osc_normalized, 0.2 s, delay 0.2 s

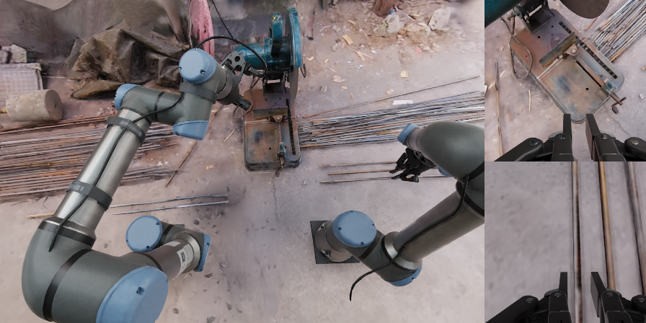R 273 -642 125, 0 40 -92, 100 0 0, 23. L 376 22 500, 38 -32 -87, -65 -76 0, 16. Camera -196 35 1200, 46 -2 -89, -3 -100 1

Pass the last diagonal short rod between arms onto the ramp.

[0.000, 0.000, 0.000, 0.000, 0.000, 0.000, 0.46, 0.281, 0.185, -0.412, 0.000, 0.006, 0.039, 0.65]
